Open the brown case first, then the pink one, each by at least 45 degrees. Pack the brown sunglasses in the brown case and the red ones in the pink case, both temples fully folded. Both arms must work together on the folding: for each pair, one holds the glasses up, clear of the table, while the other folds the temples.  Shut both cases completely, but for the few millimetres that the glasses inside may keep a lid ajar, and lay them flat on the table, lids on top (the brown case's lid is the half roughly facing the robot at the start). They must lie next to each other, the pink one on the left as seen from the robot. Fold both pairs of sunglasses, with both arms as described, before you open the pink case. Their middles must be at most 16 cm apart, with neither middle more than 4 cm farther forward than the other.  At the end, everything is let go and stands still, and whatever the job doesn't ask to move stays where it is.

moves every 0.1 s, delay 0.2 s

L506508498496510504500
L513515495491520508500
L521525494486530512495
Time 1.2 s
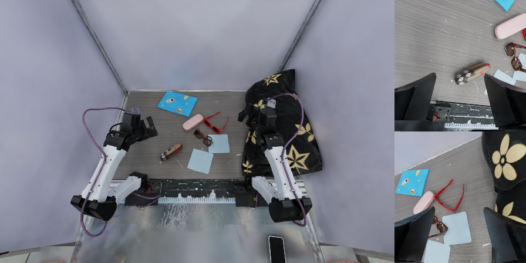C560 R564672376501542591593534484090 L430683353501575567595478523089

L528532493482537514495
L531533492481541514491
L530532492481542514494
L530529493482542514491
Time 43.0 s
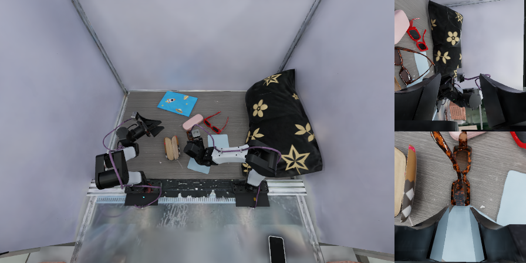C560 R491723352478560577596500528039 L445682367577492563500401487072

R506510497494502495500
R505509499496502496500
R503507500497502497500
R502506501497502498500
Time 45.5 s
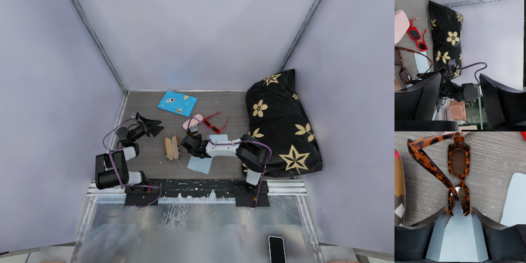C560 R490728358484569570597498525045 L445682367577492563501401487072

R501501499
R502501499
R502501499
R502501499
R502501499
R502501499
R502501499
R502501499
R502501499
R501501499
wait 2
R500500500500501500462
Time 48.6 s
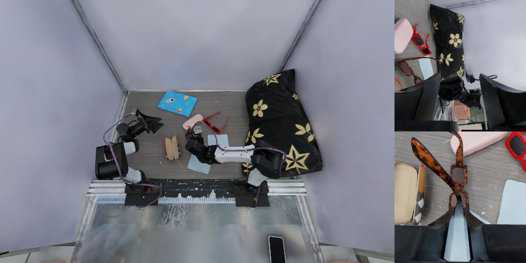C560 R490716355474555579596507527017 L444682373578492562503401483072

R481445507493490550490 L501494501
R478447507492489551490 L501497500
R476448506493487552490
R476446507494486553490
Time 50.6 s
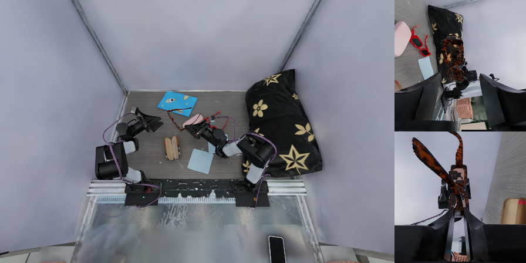C560 R480686368422489561499599516017 L444680373579491561504402479072

R499503501
R500505501
R500504501
hold
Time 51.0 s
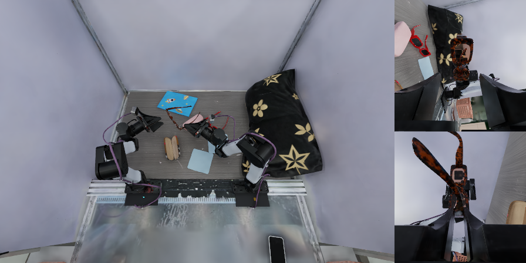C560 R479684368421486560496598518017 L444680373579491561504402479072

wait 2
L509500509498500502500
L517499518497500504500
L522498522497500504500
L520499523497497503500
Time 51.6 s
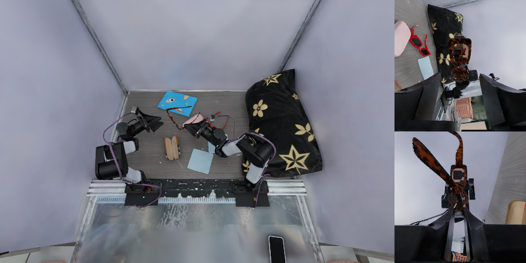C560 R479685368421486560497598518017 L446680374580491559504402479072

L516503520497496502500
L516506519497496501500
L509507515497496501500
L503509513496496501500
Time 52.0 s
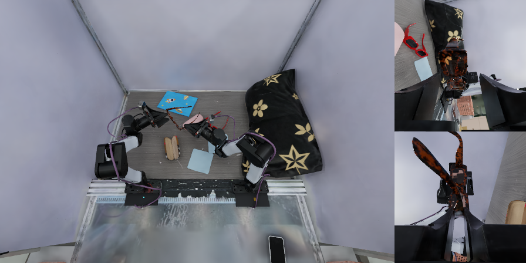C560 R479685368421486560497598518017 L454677378583493556506403478072

L497509510496496501500
L496508508497496501500
L496507507498496501500
L496508507498496501500
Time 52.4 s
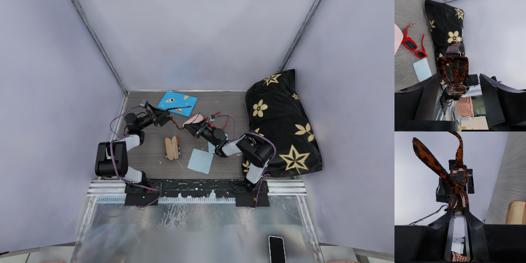C560 R479685368421486560497598518017 L456677380583494556506402479072

L497507506498497500500
L498506504
L498503502
hold
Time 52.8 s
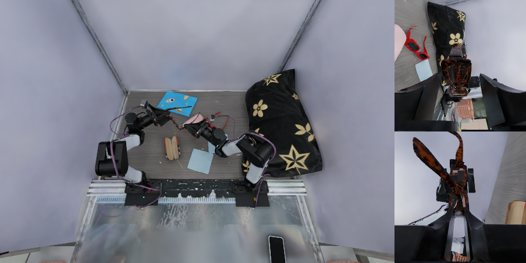C560 R479685368421486560497598518017 L456678381581495558507402481072

hold
hold
hold
hold
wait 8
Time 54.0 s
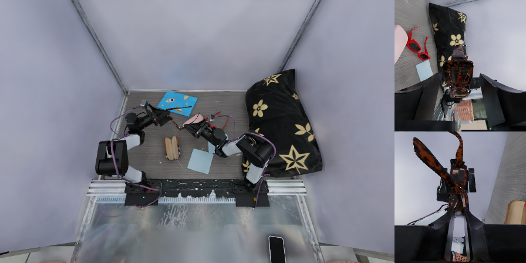C560 R479685368421487560497598518017 L456679382581495559507402481072

hold
hold
hold
L500501499500500500460
L500501499500500500460
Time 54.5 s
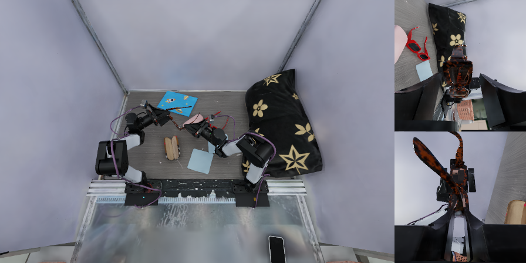C560 R479685368421487560497598518017 L456679382581495559507402481072

L500500500500500500469
L500500500500500501485
L500500500500500501485
L500500500500500501485
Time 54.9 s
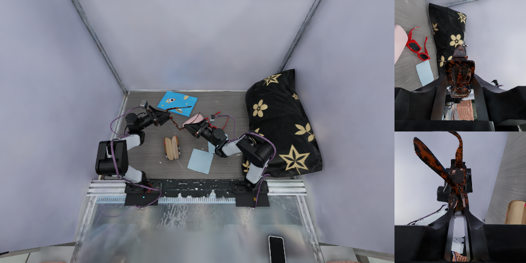C560 R479685368421486560497598518017 L456679381581495559507402482045

hold
hold
hold
hold
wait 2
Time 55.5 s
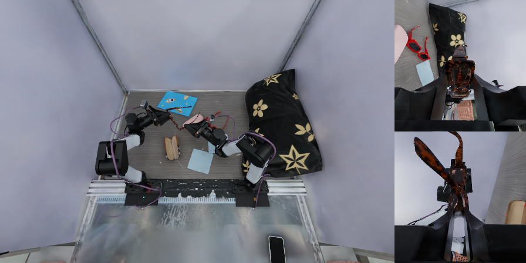C560 R479685368421487560497598518017 L456679381580495559508402482045

hold
R500497499501499501514
R500495498502499501514
R510499491501499501512 L500499500502500501490
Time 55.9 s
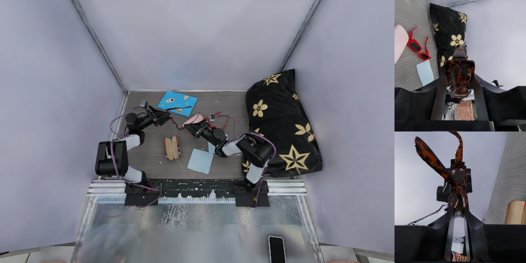C560 R479685368421487560497598518017 L456679381580496559508402482045

R520504483500499500500 L500499500
R526511481498499499500 L500499501507500504490
R525510482497499499500 L500500501511499507490
R513514493495498499470 L500500501518499513490
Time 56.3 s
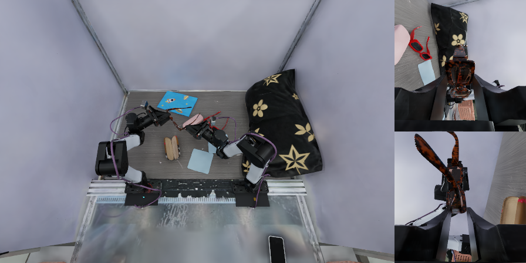C560 R482689366421490561500599515030 L456680381581496559509402482045

R505522501492498497470 L499500502523498517490
R497534511488498495480 L499498502528498520490
R492549518484498492500 L498496503531498521490
R488554523482498491500 L499495503530498520490
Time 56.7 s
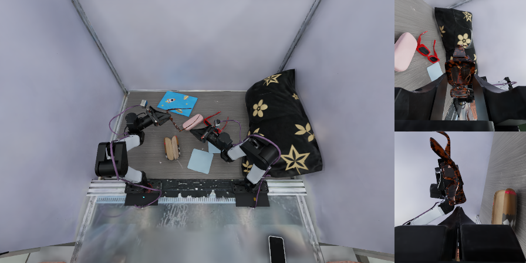C560 R488693365422495562503599511000 L456681381581497559520408468045

R486548525482498491500 L500494502527498518490
R490537520482498492500 L501494502521498514490
R493532515481498491500 L502494501516499510490
R493508512485498494500 L502496502509499506490
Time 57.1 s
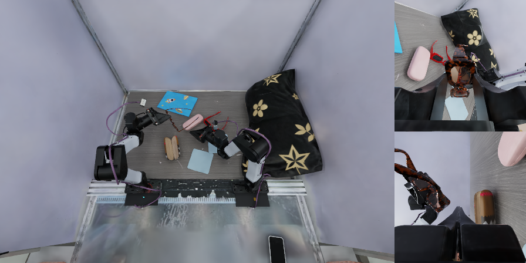C560 R486708372423513562513599496000 L455680381581496559536425445045

R490487512489498497500 L502498503505499503490
R491484507492498498500 L502498502
R494487503494498499500 L502497502
R494489505494499499500 L502497502
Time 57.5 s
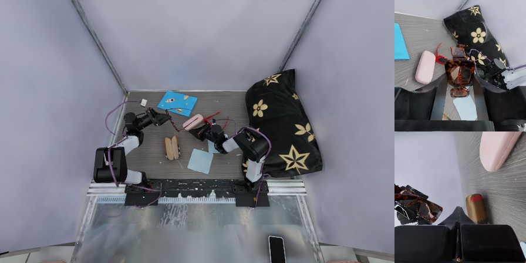C560 R485713376425526560520597484000 L455680380581496558541433439045

R491488509494499499500 L501497502
R486473517497500501500 L500497503
R482461521499501503500 L499497503
R478459516500501503500 L499497502
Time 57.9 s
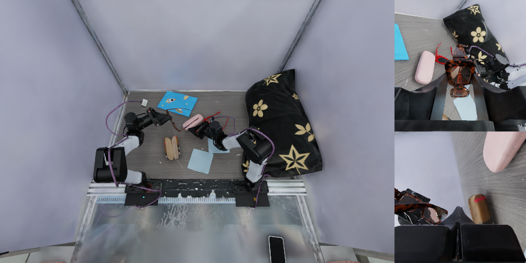C560 R482709378425530559523595480000 L456680380581496558541434438045

R474461510500501503500 L500498501
R470467501500500503500
R465471493500500503500
R467478487500499503500
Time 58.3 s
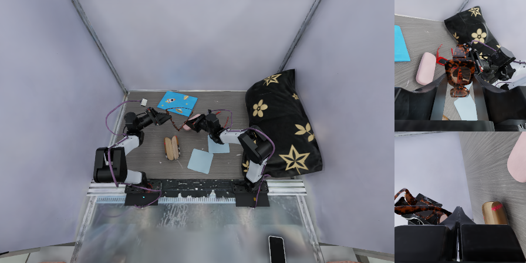C560 R477700385425528560521596481000 L456679381581496559542434438045

R470484486500499503500
R481490492
R488493497
R493495501
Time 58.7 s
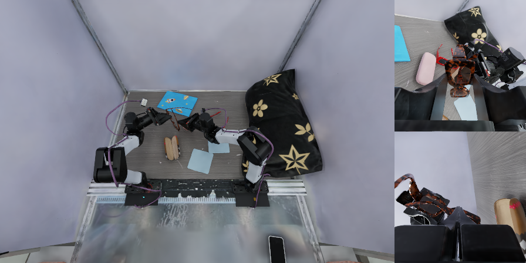C560 R468694381423526558520596483000 L456679381581496559542434438045

R494496501
R494496501
R494496501
R494496500
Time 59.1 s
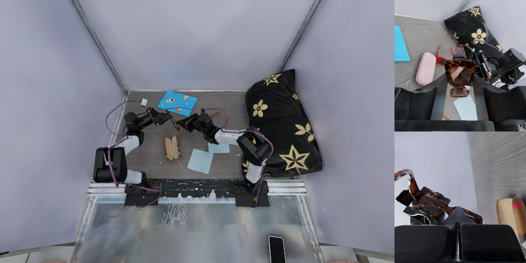C560 R467694381423526559519597483000 L456679381581496559542434438045

R495499499
R497503499
R499504499
R500503500
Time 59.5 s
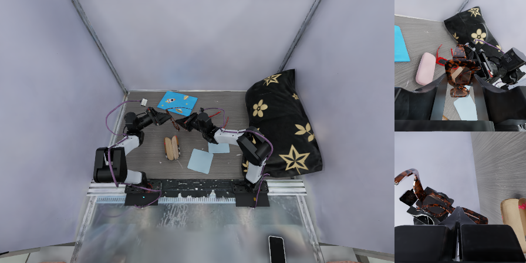C560 R466692381423525559517597482000 L456679381581496559542434438045

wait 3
R511499493499498499500
R522498487499498498500
R533499484497497496500
R541497481496497495500
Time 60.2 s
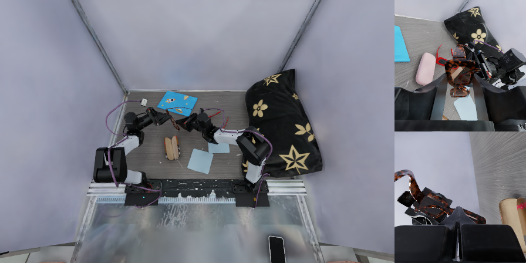C560 R466693380423526559518597481000 L456679381581496559542434438045

R534477502497497497500
R525464519499498498500
R516450534502498500500
R510436541505499502500
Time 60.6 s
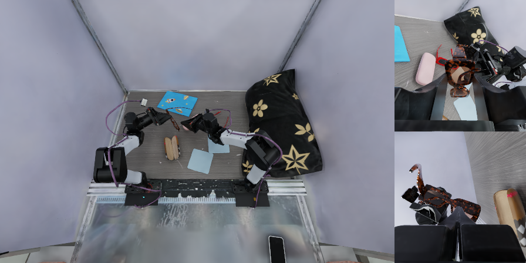C560 R474692378424530558520595478000 L456679381581496559542434438045

R503449537505499501500
R496472532503498499500
R486504524499497496500
R480521521497497495500
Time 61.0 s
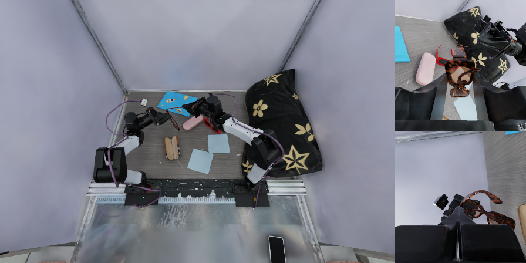C560 R476669392424522562514598483000 L456679381581496559542434438045

R479521519497497496500
R478513518500497497500
R485499512503498500500
R490490505505498502500
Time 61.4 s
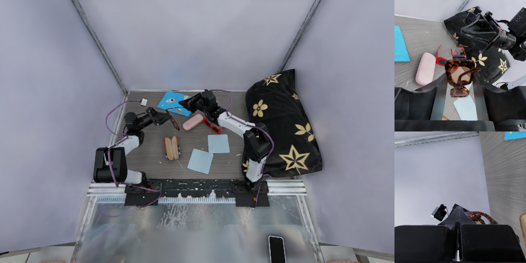C560 R471673400425526560517596480000 L456679381581496559542434438045

R498498493505499501500
R502505487505499501500
R504514480505500501500
R506522474503500500500
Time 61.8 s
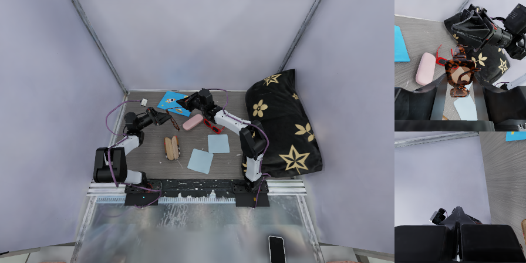C560 R467674402424526560517597480000 L456679381581496559542434438045

R504514471504501501500
R500502470506501503500
R495492471507501504500
R491490473506501504500
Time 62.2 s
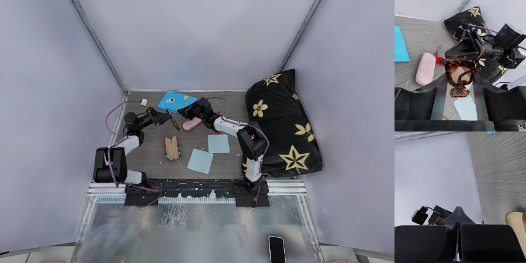C560 R467688395425532558522595476000 L456679381581496559542434438045

R490488477505501504500
R490488480505500504500
R496486487504501504500
R501485494504501504500
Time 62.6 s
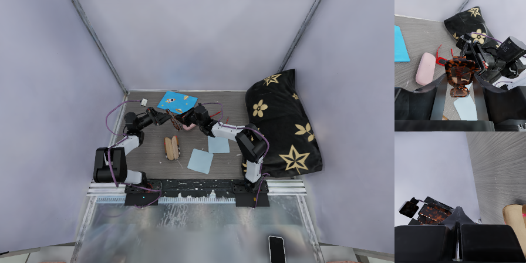C560 R463691387424531557522595478000 L456679381581496559542434438045

R505486497503501504500
R505486497503501504500
R505487496503501503500
R505487496503500503500
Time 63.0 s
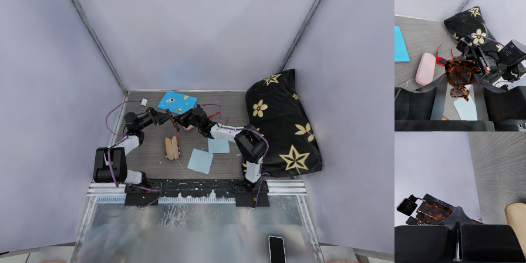C560 R461691385424530557521595479000 L456679381581496559542434438045

R505488497503500503500
R503488498503500503500
R501492498
R499496498501498501500
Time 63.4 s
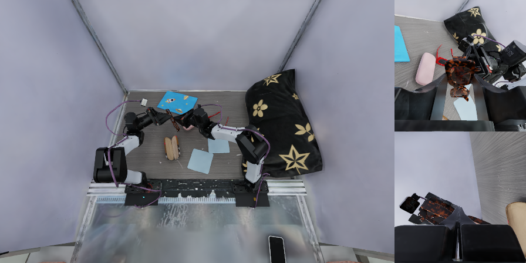C560 R462689384424528559520596480000 L456679381581496559542434438045

R509497494
R520498489
R531496485
R536493484
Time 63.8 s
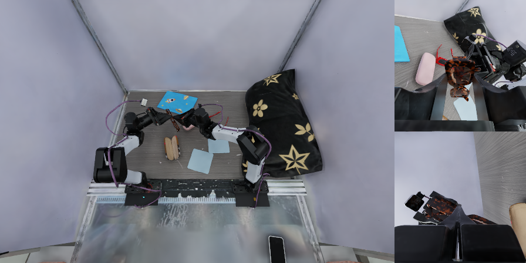C560 R463687384424525559518597482000 L456679381581496559542434438045

R542495484
R546500480
R541505480499499497500
R535506482499499497500
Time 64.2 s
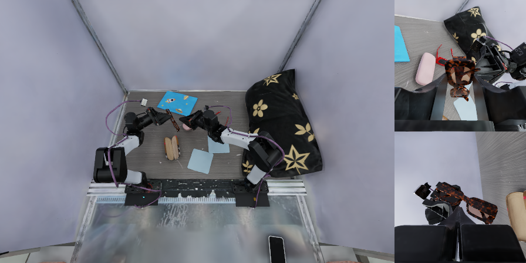C560 R474683377423523559516597483000 L456679381581496559542434438045

R520508491498499496500
R511515496497498495500
R504519500496498494500
R502522501496498494500
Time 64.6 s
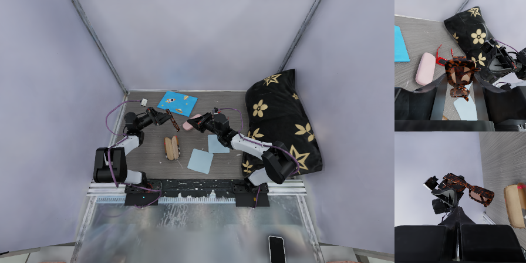C560 R484678372423520561513598485000 L456679381581496559542434438045

R502522502496499494500
R502521502496499494500
R502520502496499494500
R501517501497499495500
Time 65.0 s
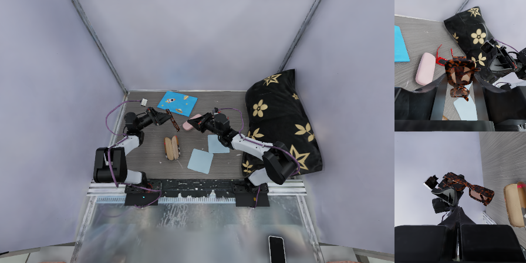C560 R484678372423520560513598485000 L456679381581496559542434438045

R500513501498499497500
R499508501
R499502501
R500499501
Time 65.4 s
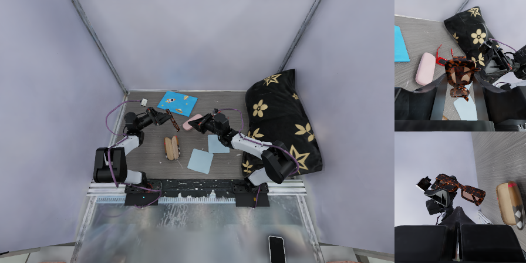C560 R485683372423526559518597482000 L456679381581496559542434438045

R500496500
R500496500
R500496500
R500496501
R500496500
R500495500
R500496501
R500496501
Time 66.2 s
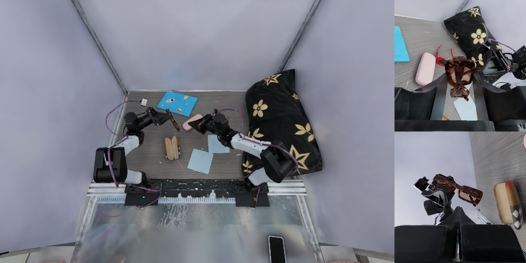C560 R485685372423527558519596481000 L456679381581496559542434438045

R500497500
R500498500
hold
hold
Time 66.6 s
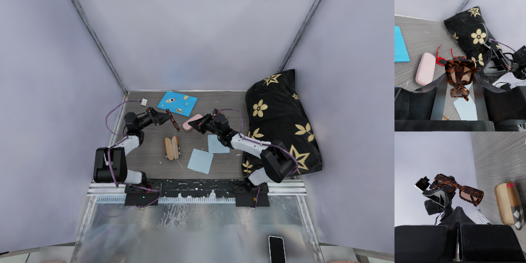C560 R485684372423525558518597482000 L456679381581496559542434438045

hold
R507516493501489488500 L499517499486496501490
R514534486503478477500 L498533497472492502490
R527542490504471468514 L498541492463489505490
R533539496506467466507 L499542487459487507490
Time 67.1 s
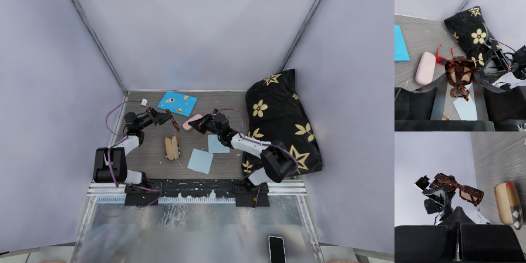C560 R486685372422528556522596484000 L456680381580498560542432441045

R535534501507465466509 L498540485459487511490
R537536500506464465500 L498536484459487514490
R538539496504463464509 L496535483459488519490
R539539493503463464507 L495536479459489522490
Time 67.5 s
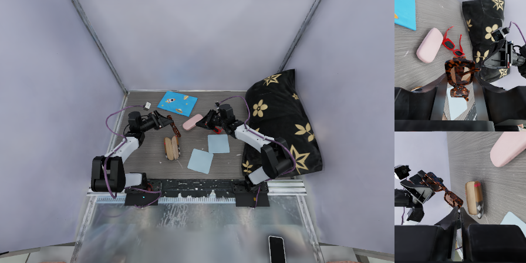C560 R496693377422547542551586499008 L457690377573524564551419472045

R541537494503463464512 L494536477459491526490
R543536494503463464508 L492538475459493529490
R544535497503464464513 L491541475459495533490
R547535500504465463508 L490540473460497535490
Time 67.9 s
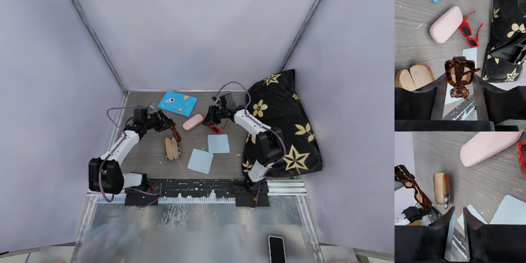C560 R506701382431568525573564525019 L458694374561556556567426502045

R549535502504466462512 L489536472462500537490
R550534504504466461507 L489531472464502539490
R547531504504469463507 L491528476468504538490
R543529504503470465500 L493526478471506536490
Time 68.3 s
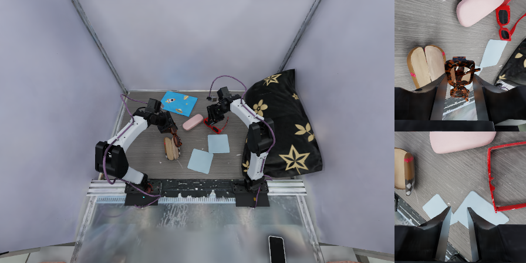C560 R516709387450585514577537553033 L460703371539586533585453523045

R534523499501476471500 L495522482477506530490
R526519497499480477500 L495517486482505524490
R516511493497486484500 L492509487487502517490
R508505491496491489500 L490503489491500511490
